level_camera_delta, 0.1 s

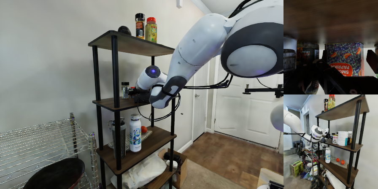R -45 132 828, -29 45 84, -95 0 -32, 69. Camera 504, 0 16 99, 100 0 0

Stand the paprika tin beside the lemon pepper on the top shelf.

R493491504499499499501
